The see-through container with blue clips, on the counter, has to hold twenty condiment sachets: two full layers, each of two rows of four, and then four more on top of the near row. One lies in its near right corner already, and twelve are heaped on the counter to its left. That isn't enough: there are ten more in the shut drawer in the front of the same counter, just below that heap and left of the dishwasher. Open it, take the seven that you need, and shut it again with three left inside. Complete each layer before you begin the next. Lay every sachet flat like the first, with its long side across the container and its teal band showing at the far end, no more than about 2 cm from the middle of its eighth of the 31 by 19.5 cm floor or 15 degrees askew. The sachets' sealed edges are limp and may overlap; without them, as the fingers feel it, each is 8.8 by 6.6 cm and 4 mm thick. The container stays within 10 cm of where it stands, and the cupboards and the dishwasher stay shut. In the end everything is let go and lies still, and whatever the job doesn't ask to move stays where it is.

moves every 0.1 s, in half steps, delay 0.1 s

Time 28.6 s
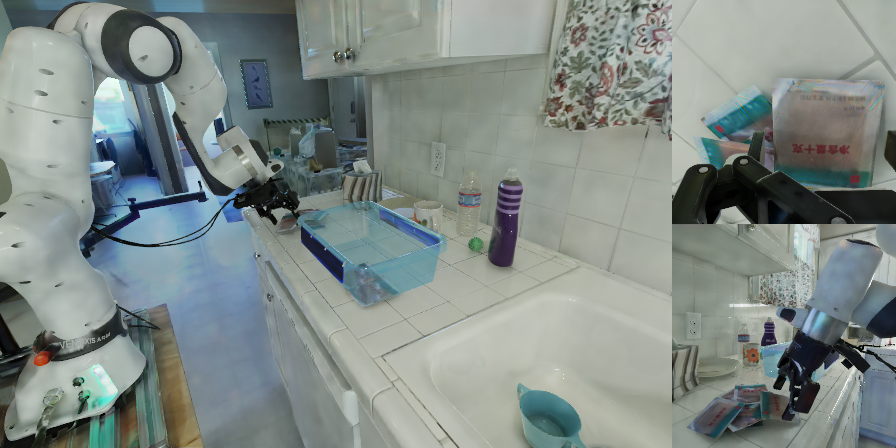C523 R452603508537591520410530531088e410476403

R499504506
R498500504
R498500504
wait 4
R499502503499498503500
R498502504
R498502504
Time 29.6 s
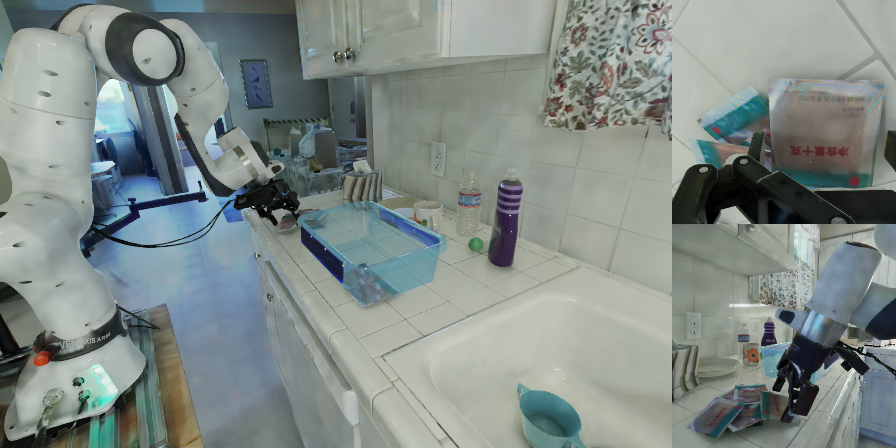C523 R452604508537591521410529532088e411477404

R497502502
R497500502499498503468
R497500499499498503468
R497500499499500503470
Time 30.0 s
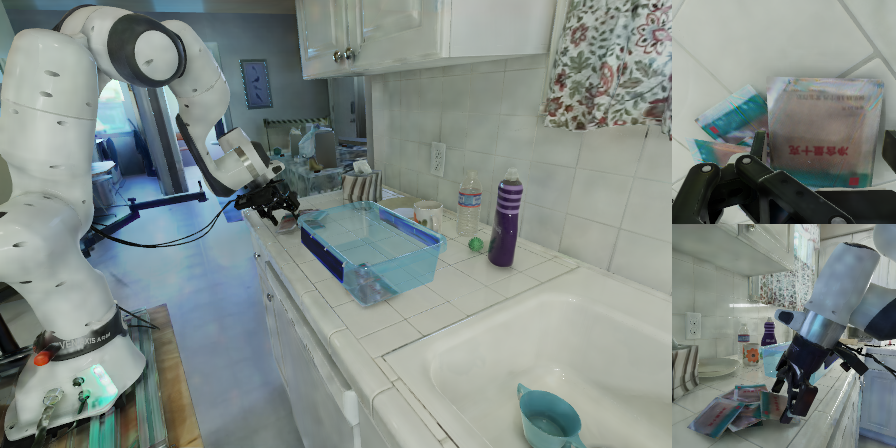C523 R452604509536591521409529531080e411477404

R497500499499500503480
R499500498499500503490
R499500498499500503491
R499500498499500503491
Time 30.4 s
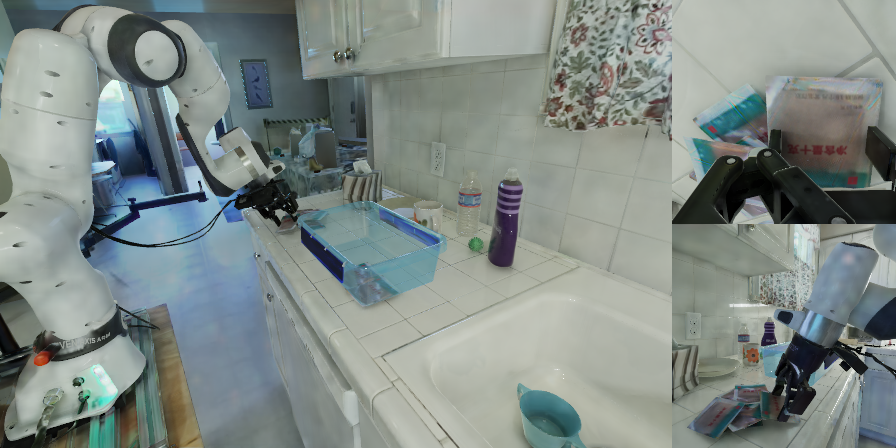C523 R452604509535591521409528531065e411477404

R499500498500500500491
hold
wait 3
R501488497
R501476497
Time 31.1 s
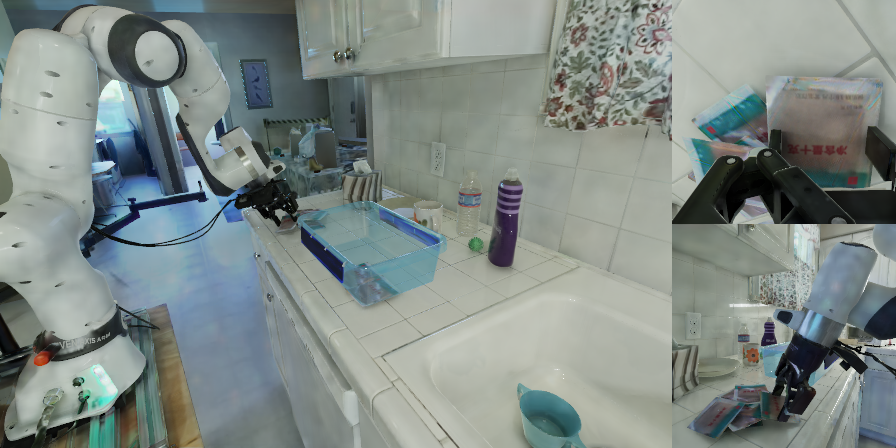C523 R452604509534592521409527531064e411477404

R504452488499506506490
R507432478500514510490
R512416465497520514490
R514414449493526515490
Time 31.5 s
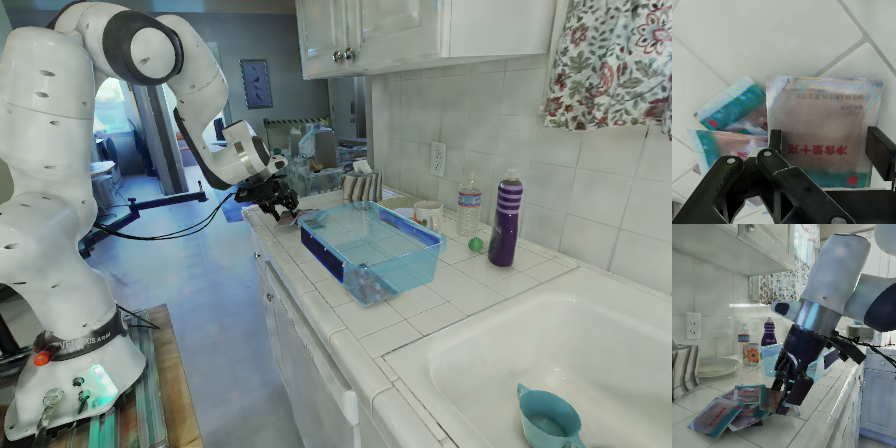C523 R452599510529593522409521535064e410476401

R508432448491522511490
R502450450491518508490
R497472461492512503490
R494486467493506500490
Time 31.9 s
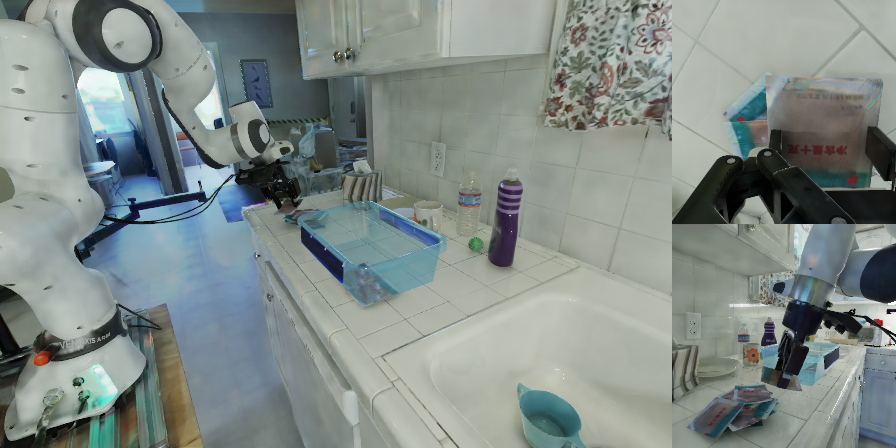C523 R454589506524595518411514544064e405471397

R493494473492504498490
R496498476493502497490
R497496478493502497490
R498494480493502497490
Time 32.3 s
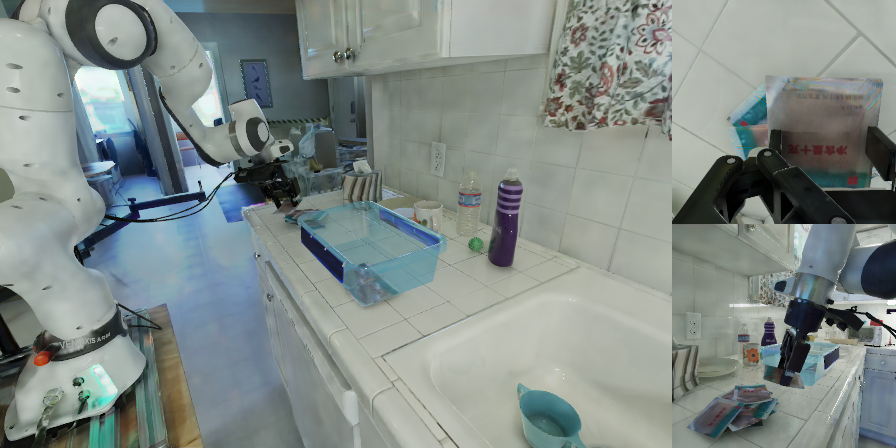C523 R454588505523596517412514545064e403471396

R497494482
R499494488
R498496494
hold
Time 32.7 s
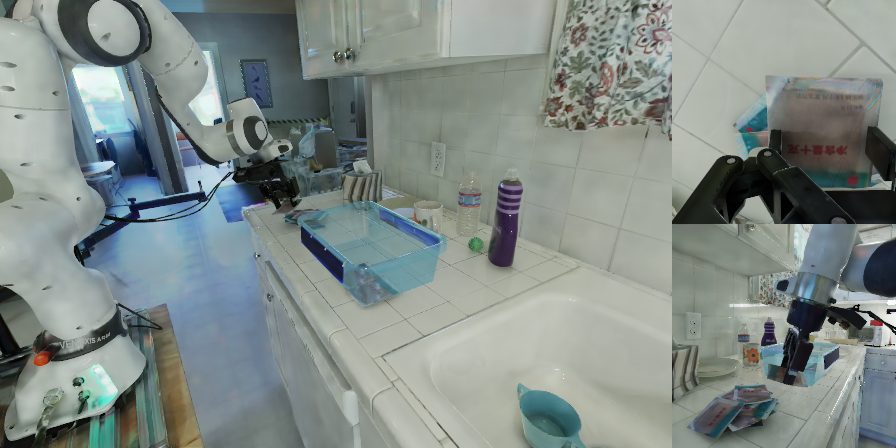C523 R454588503525596515412516545064e402470396

hold
hold
R498502504
R498502504
R498502504
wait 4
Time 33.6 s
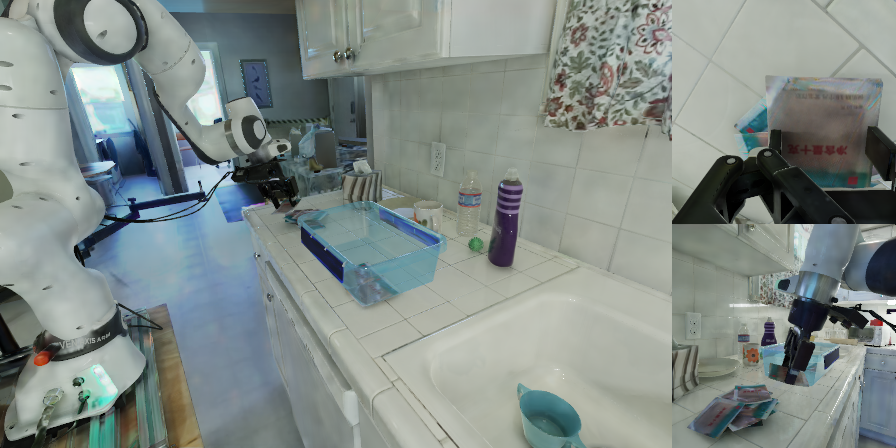C523 R453587502525596514412516545064e400469396

R510492493502504503490
R517484483501508504490
R539458458501516509490
R560432436500522510490
R570424425498524508490
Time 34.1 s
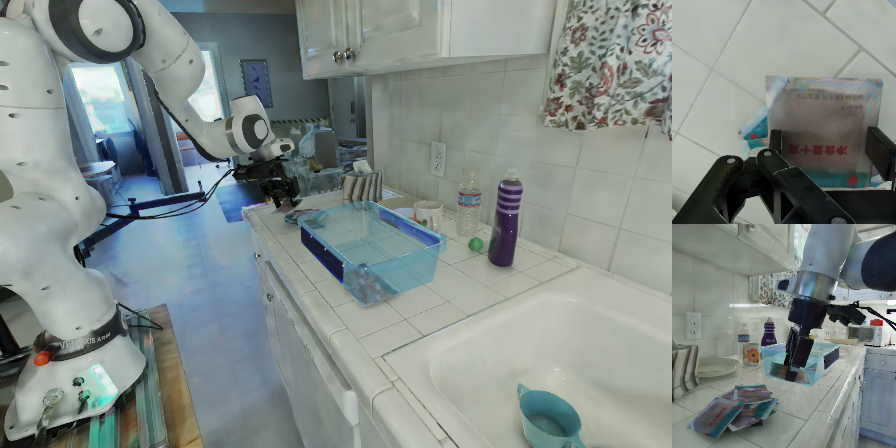C523 R455586500520597514414511550064e399469395

R569426423499524506490
R561436426499522506490
R558452426497522507490
R561464423496522508490
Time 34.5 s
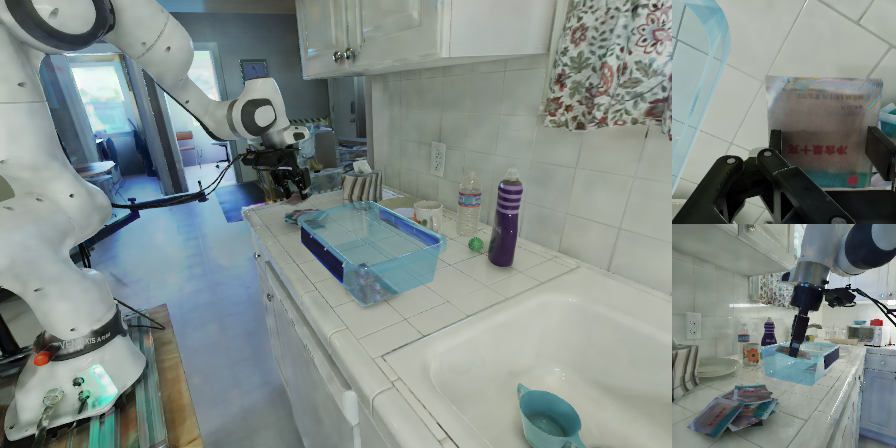C523 R465576489516598512421505560064e392466392

R566472423496522508490
R570482422496524508490
R570486422498524508490
R570490422498524508490
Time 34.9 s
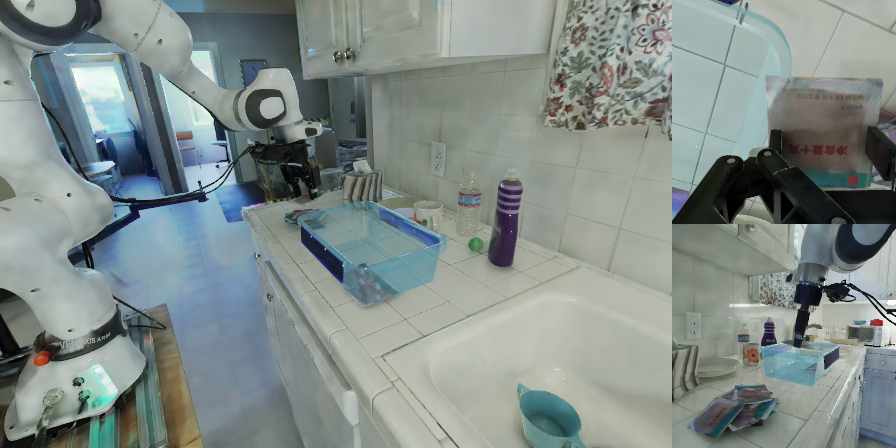C523 R474573478512599508428503569064e390465391

R570492422497524509490
R570494425497522509490
R570496429498524511490
R571500431499524513490
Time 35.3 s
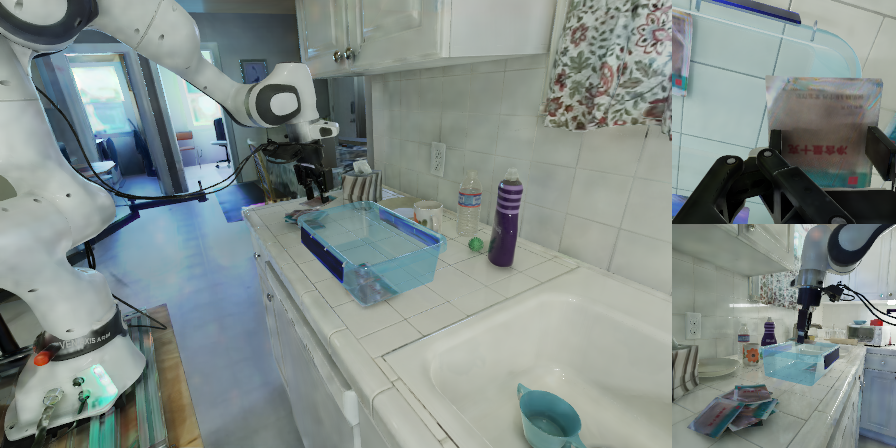C523 R483573465509599505437502577064e392465389

R573502430499526513490
R575502429498526511490
R571518431497526509490
R567534432497524509490
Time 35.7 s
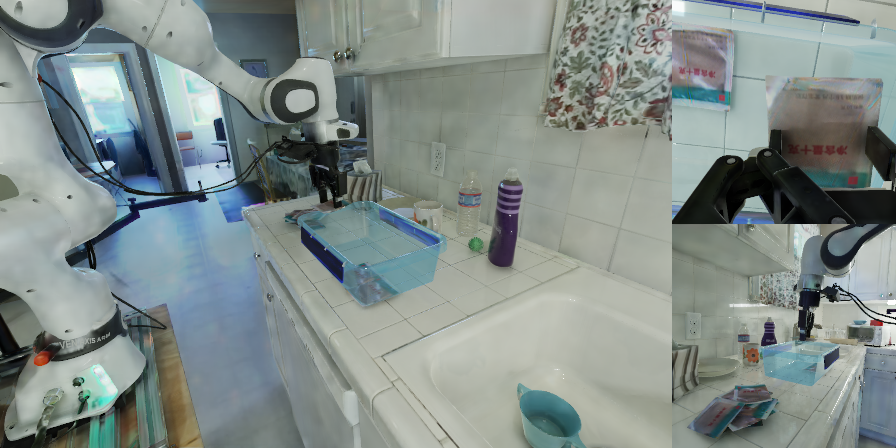C523 R492572454504600504446499584064e397466386

R564546434494522509490
R547566448495516506490
R530582462494510502490
R519594475497506499490
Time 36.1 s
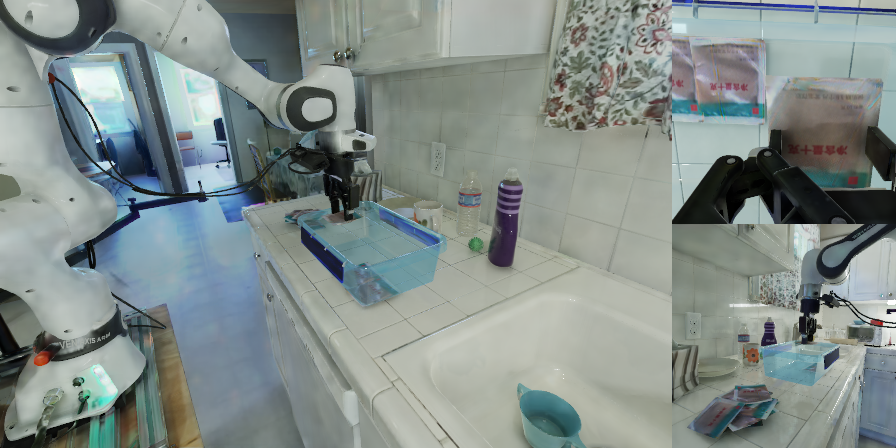C523 R498579445499600503453497588064e404469384

R510602483498504497490
R505600487497504495490
R504592488497504495490
R503578491498504494490
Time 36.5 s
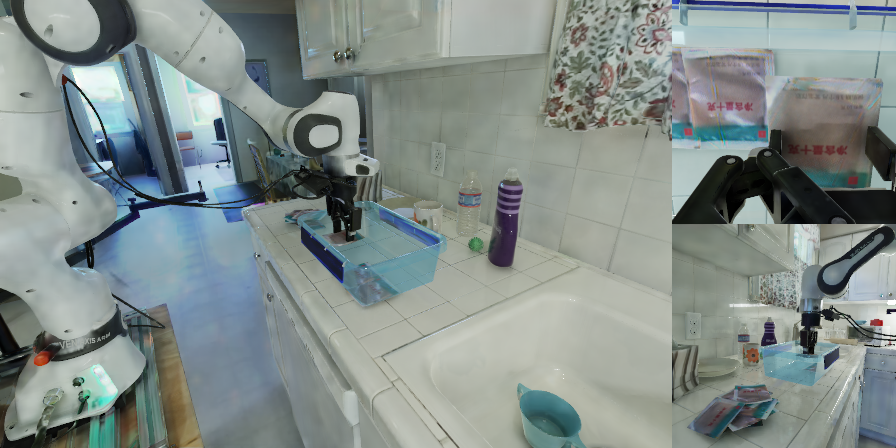C523 R497592443497600502454497589064e411471382

R507552493497502492490
R510544493497502492490
R510538493497502492490
R510536493497504492490
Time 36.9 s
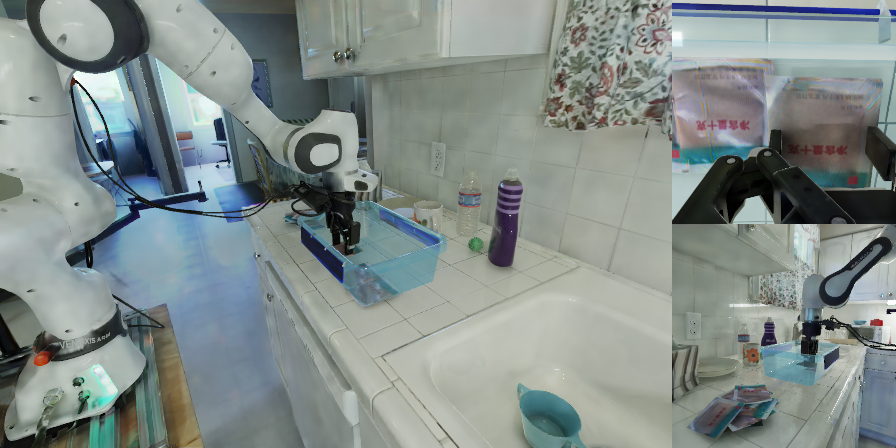C523 R496600443497600502454496589064e414473382

R510536493497504495490
R510534493497502495490
R511532495498502494490
R512532496498502494490
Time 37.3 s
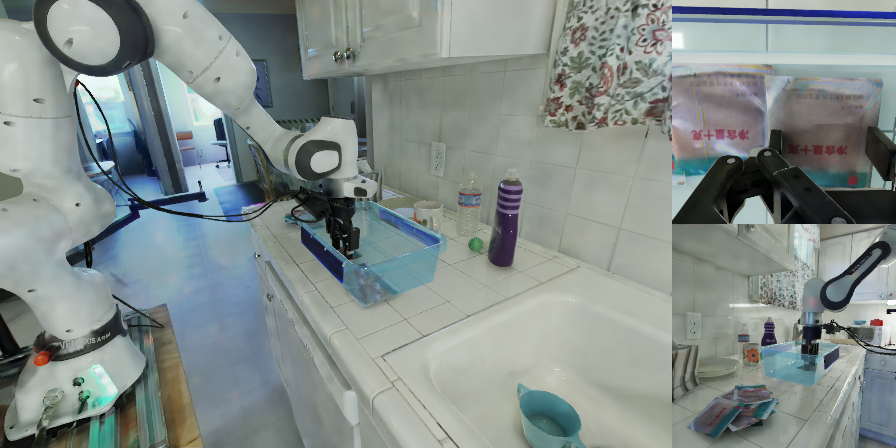C523 R496603442497600502454497589064e416474382

R511532495498502494490
R509526496498502494490
R509520496498502494490
R511516495497502492490
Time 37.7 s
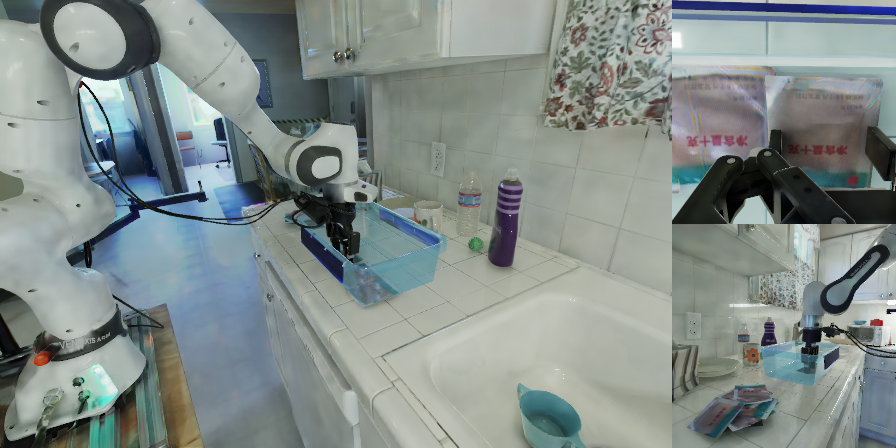C523 R496606442497600502454496589064e417475382

R511512495497502492490
R511512495497502492490
R508510497
R503508498
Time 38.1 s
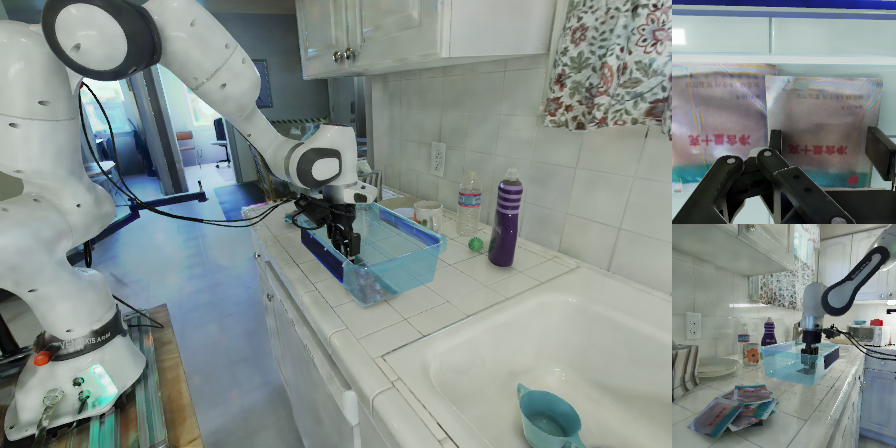C523 R497607442499600502454498589064e418476382

R502504499
hold
hold
hold
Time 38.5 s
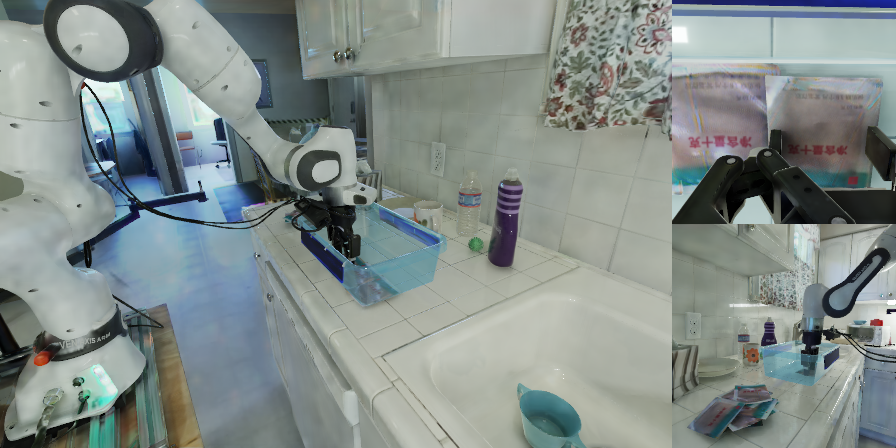C523 R497608442500600501455499589064e418476382

R500498500500500500514
R500498500500500500507
R500498500500500500507
hold
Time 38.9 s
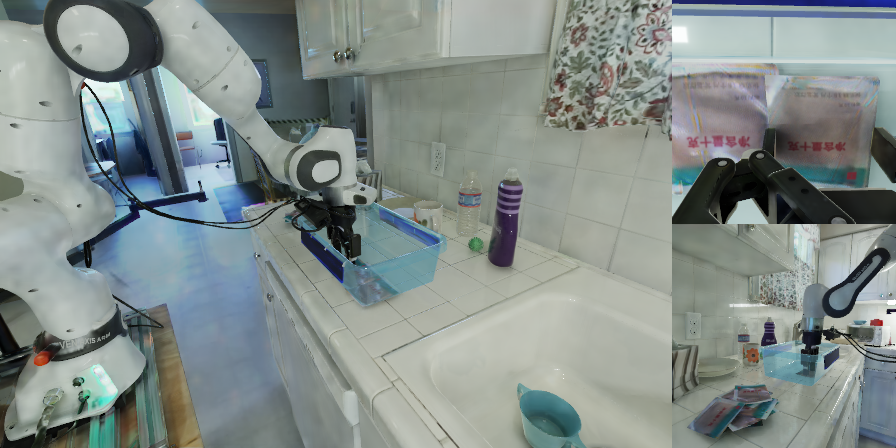C523 R497608442500600501455499589071e418476382

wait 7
R503482501
R503468501
R509426503
R511390505
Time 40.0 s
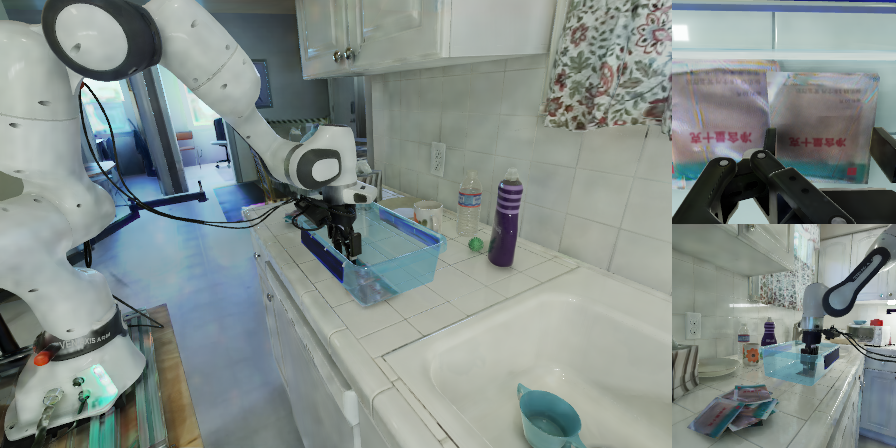C523 R498606442501600501455500589071e417475382

R511358509
R512342511
R500350532500502507517
R487366555500508507517
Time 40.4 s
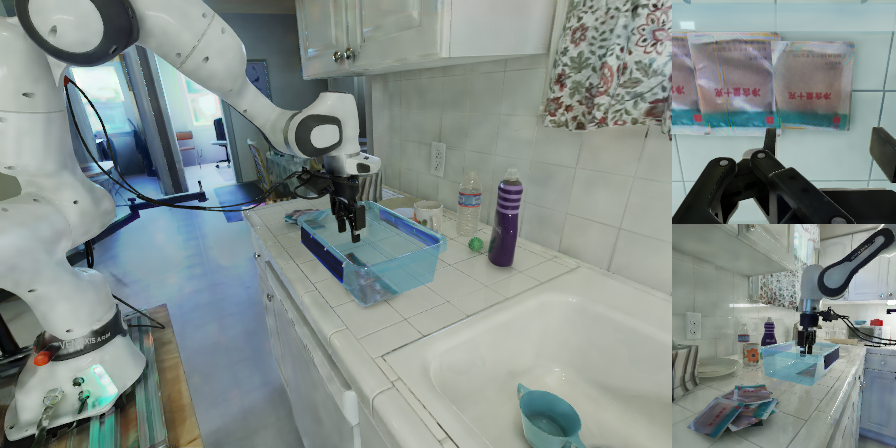C523 R502587444503600500456501590072e410471384

R470410577503514508514
R458450590503522508505
R451480595503526508500
R461494566501520509500
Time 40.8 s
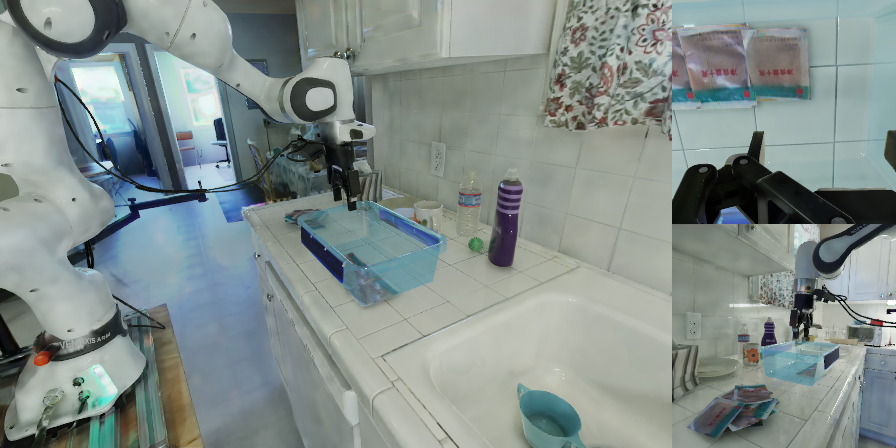C523 R499573454504600500463502593088e405469386

R465500566501520509500
R469500568501522509500
R465502580501526509500
R474504564500518507500
